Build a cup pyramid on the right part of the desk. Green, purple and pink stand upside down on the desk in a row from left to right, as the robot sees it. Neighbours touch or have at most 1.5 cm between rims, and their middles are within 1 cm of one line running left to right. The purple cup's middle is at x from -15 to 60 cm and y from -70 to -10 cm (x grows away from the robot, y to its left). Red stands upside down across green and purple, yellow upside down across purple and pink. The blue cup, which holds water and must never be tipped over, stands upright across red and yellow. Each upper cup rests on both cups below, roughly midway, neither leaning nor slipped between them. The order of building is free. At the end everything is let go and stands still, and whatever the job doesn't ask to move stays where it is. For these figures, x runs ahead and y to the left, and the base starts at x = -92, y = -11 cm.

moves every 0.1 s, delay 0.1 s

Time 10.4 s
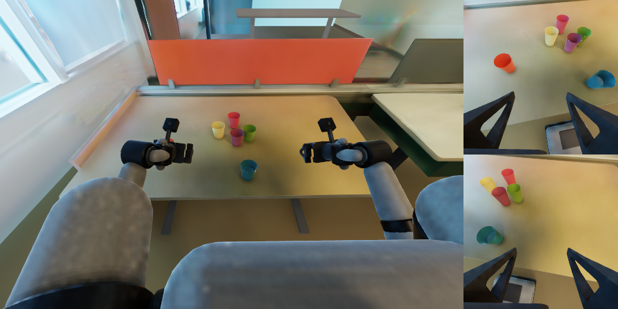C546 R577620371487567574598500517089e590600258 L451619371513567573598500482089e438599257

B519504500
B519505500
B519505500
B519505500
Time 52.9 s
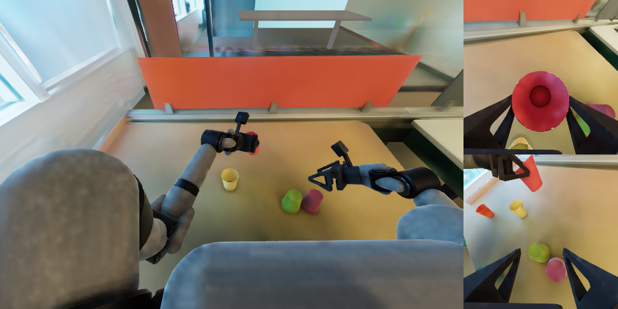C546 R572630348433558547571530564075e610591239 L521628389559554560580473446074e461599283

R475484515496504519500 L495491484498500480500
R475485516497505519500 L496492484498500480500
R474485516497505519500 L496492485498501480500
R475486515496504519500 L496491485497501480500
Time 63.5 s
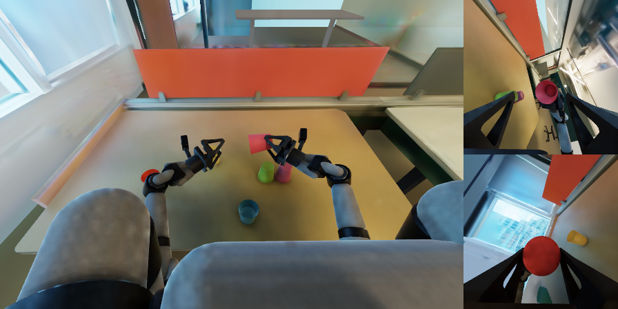C546 R530608371421492561518592535060e572609258 L491613366574493567519407470088e463610253

R523499504501499486500 L473509496499499513500
R523497505502498486500 L475508495499500513500
R525500504501497483500 L473510494499500515500
R522498504501498486500 L474507496500499514500
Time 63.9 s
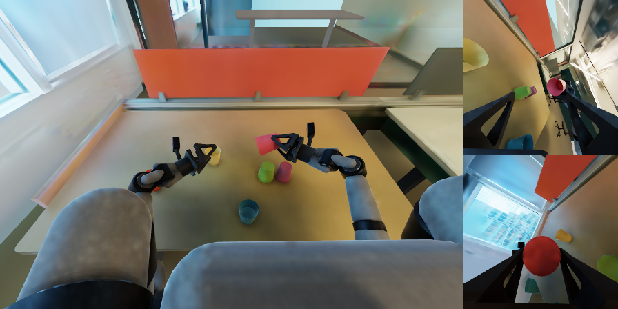C546 R539609372420507560535586537060e579605261 L481618364573508567535411472088e457609251

R524497505502499487500 L476507495500500513500
R526500504502498484500 L473509494500500515500
R522499502501498487500 L475508496500499513500
R523496504501498487500 L476507495500500512500
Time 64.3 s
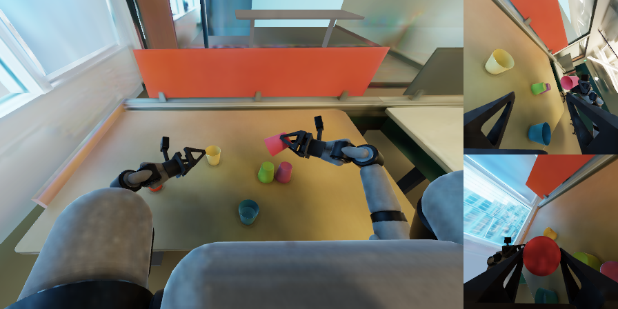C546 R548609374422521559550577540060e588600264 L469622363569522569552419474088e449606249

R526499504501498484500 L472511493499500514500
R523498504501498486500 L474509495499499513500
R523500503502498487500 L476507495500500513500
R528504504501498485500 L473510494500500515500
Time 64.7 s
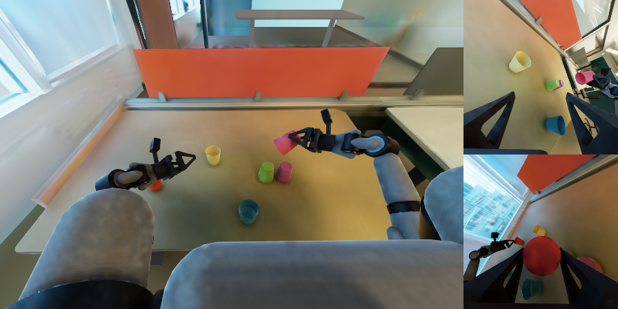C546 R557609376426533558562566542060e595595266 L459626361564535569565428476088e443604247

R524504504501499487500 L475509495499500512500
R523507505502498487500 L476508495499500512500
R525517504502498485500 L472510495499500514500
R525516503500499487500 L474509495499499512500
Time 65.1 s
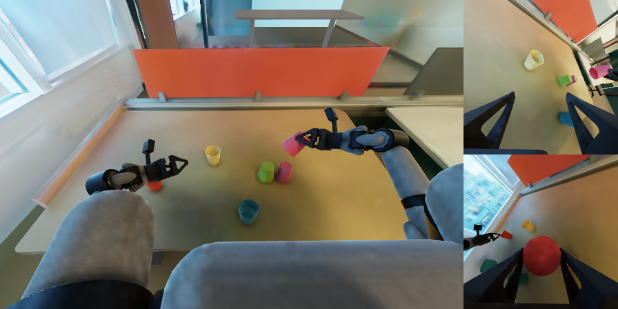C546 R565612377430543557571554545060e601590267 L451630359558545568575438477088e439601245

R522517503500499488500 L477508495499500511500
R521522504502498487500 L475510495499500512500
R524526504501499486500 L473510494499499513500
R521529503501499486500 L471511494499499514500
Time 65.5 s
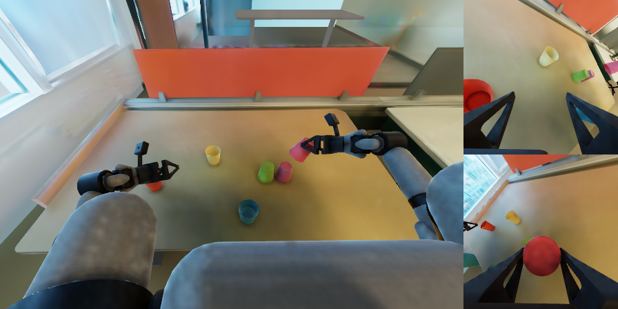C546 R574621379439554557579539547060e605585267 L440633357548555568585451479088e434598243

R517528504502498485500 L469513493499499515500
R513524502501498487500 L472510495499499512500
R510524501501499487500 L472511494498499512500
R507523502502499486500 L472510495499499513500
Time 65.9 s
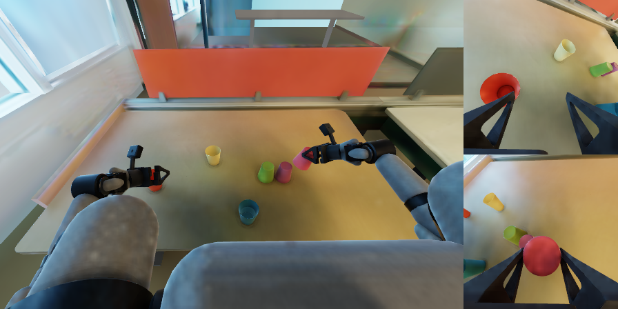C546 R580635380450565557584521550060e605584268 L428638355536564568593468481088e430595241

R505524501501499487500 L473510495499499513500
R503512502501500493500 L484507496499499508500
R502506504502500495500 L486505497499499508500
R502508504502500495500 L486504497499499509500
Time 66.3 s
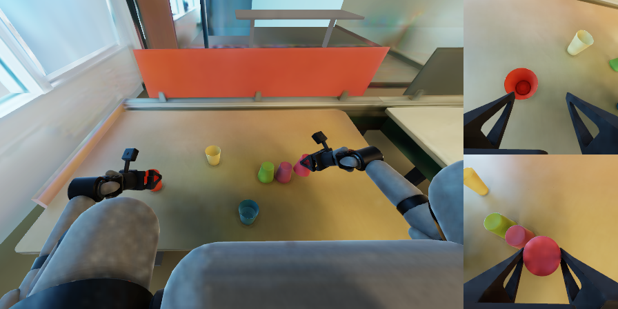C546 R581644379459571557585509552060e604585268 L420641354526569568596480482088e428593240

R502511502501500495500 L486505497499500508500
R500509501500500496500 L490504497499500507500
R501505502500500496500 L491504497499500506500
R502503502501500496500 L492503498499500505500
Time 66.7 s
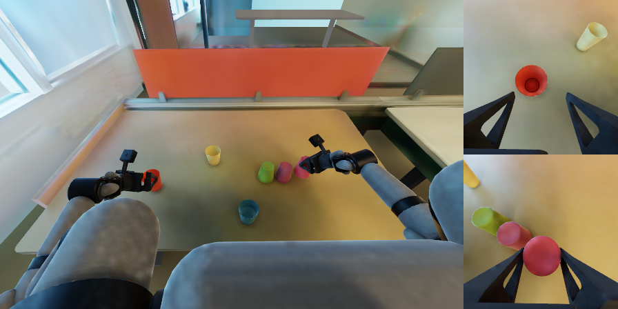C546 R581649379463573557585503552060e603586269 L415643353519572567598489483088e427592239

R502503503 L493503498500500506500
R502505502 L491503498499499507500
R501507501 L492503498499499507500
R500502501 L496500499500500505500
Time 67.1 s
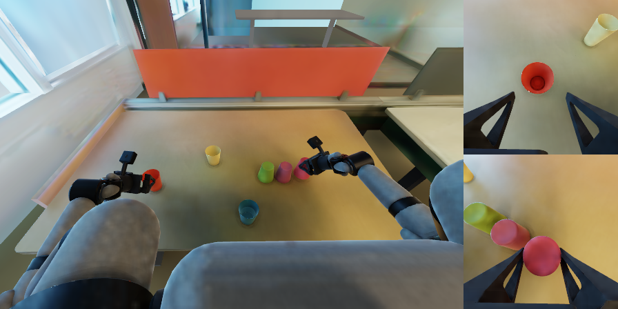C546 R582651380465574557585500552060e602586269 L413644352514573567599496484088e427592239

L498499500
R501497502
R501498501 L500498500
R501497501 L500498500
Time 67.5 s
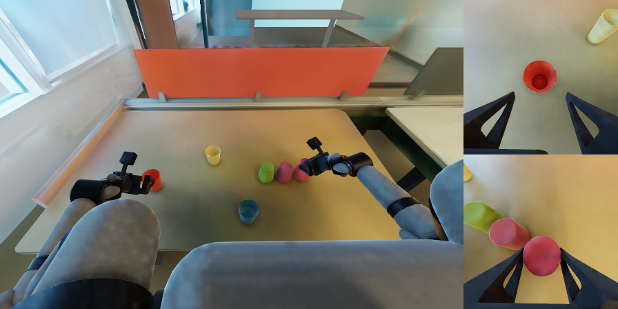C546 R582652380465574557585500552060e601587269 L412645352512574566599498484088e427592239

R501497502 L500498500
R501498501 L500497501
R500497501 L501498501
hold
hold
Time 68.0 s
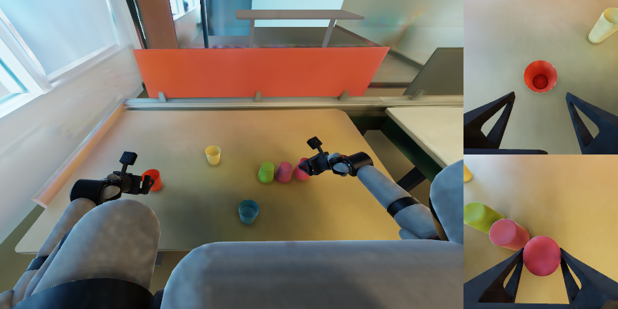C546 R582652380465574558585500552060e601587269 L412645352511574566599499484088e426592239

hold
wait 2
R500502500 L500503505
R500506499 L501508511
R498509498 L500516519
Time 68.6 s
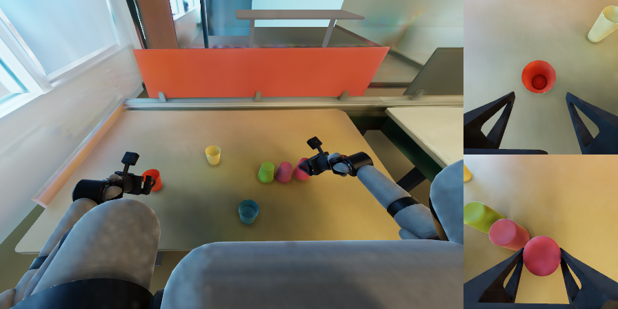C546 R582652380465574558585500552060e601587269 L413646352512574566599500483088e426592239

R496512497 L499519525
R495511498 L502518523
R497511497 L502515521
R498508498 L500509515
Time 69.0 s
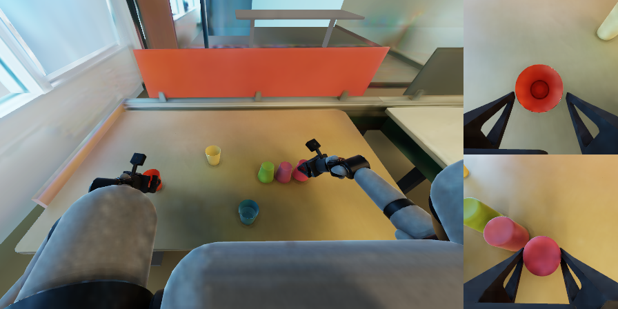C546 R582655380465573558585499552060e600588270 L413654359511575565599500483088e428592247

R498505498 L501505510
R498503498500500500516 L500501505500499499495
R498502499500500500516 L501501502500500499495
R498502499499500500511 L501501501499500499490
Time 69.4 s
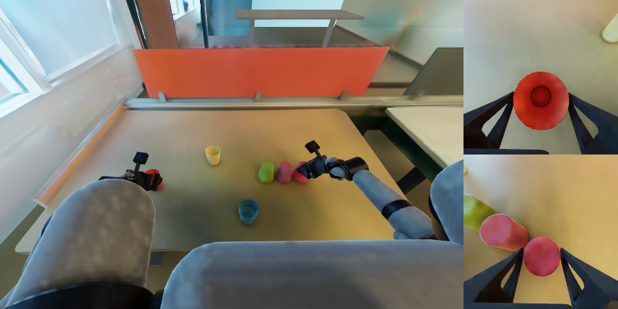C546 R582657380465574558586499552069e599588270 L413657363511574566599501483086e429592252

R498501499 L501502500499499499490
R498501498 L500500500500499499490
L500501499500499499490
L500501499499500499495
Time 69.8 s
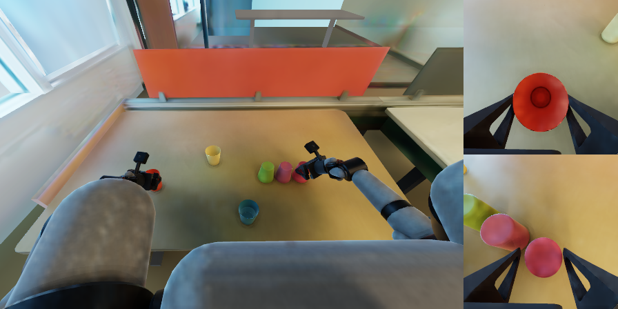C546 R581657380465574558586500552075e599589270 L413657364511574566599501483075e429592253

L500500500499500499495
R500491500 L499493499499500499495
R500482500 L500484499500500499505
R500465501501500502500 L504465501503501498500
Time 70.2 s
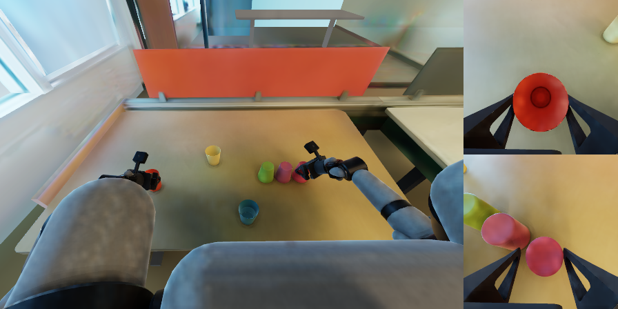C546 R580656379465574557585500552075e600588270 L413656364511575566599500484075e429592252

R502455500500501504500 L506452501506501497500
R499453499500501509500 L513451501508502491500
R493456497499501515500 L522457500508503485500
R485465493497501518500 L534465498507505481500
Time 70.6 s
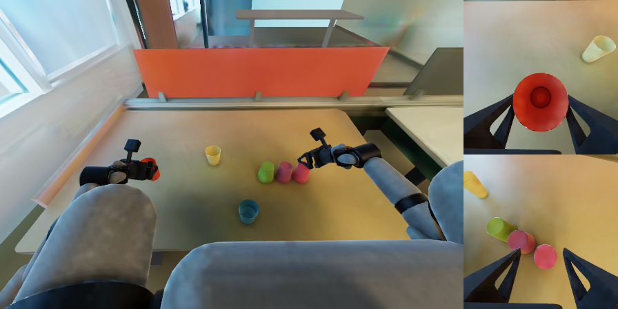C546 R579639380459570558586508551075e604585268 L416638365517567572598492484075e428592248

R480469492497501518500 L542466500508505481500
R478475494498501517500 L545473501507505482500
R478481495499501516500 L542480500505504484500
R480486495498500514500 L533484500504503487500
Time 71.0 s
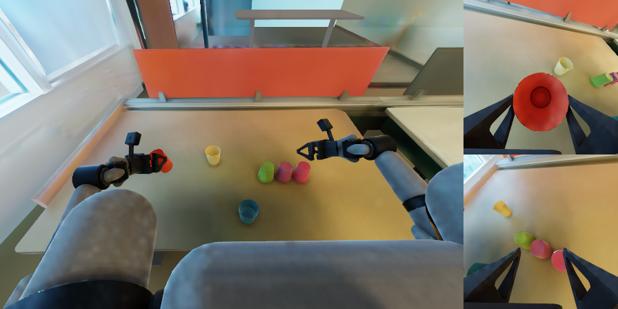C546 R572627378445561558583529548075e604587266 L430627365536553577593471477075e431595245

R480489495498500514500 L535485501505504487500
R480488496499501515500 L538487501505505486500
R481491496499501513500 L535488501504504487500
R481493495499501513500 L535488501504504487500
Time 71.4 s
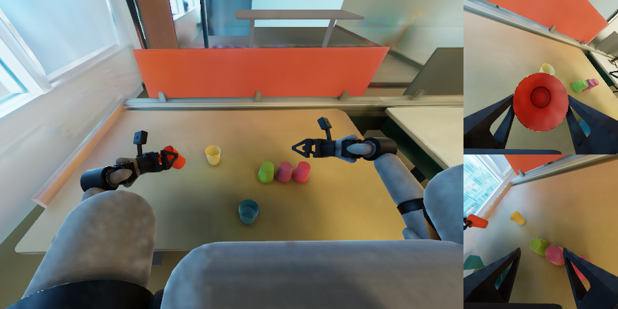C546 R566623377436552557577544546075e601590265 L441624365546544577587459472075e435599244

R480490496499501515500 L538487501504505486500
R483491497499501513500 L536489501503505487500
R483492496499501513500 L534488501503504487500
R483491496499502514500 L537486501503504486500
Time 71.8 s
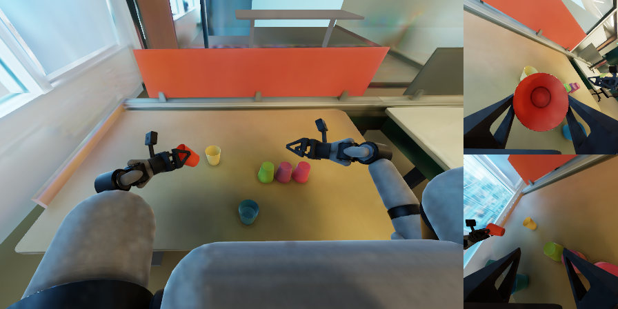C546 R557620375428540557567559544075e596595264 L455621366557531576576444466075e441602245

R483493496499501513500 L535487501503505487500
R482493497498501513500 L534486501502504487500
R482490497498501514500 L535486502502504486500
R484491497499502513500 L533488501501504487500
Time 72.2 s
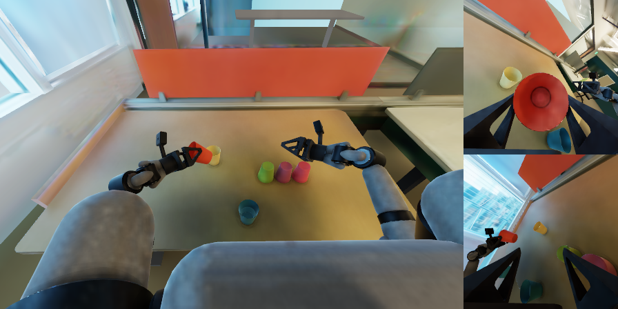C546 R550617374423527557556571542075e591599262 L469618366565519573563433461075e446605246

R485493496499502513500 L531488502501503487500
R483492496499502514500 L532488502500503486500
R484491497499501512500 L532489501500504487500
R485491497499501513500 L529489502499503488500
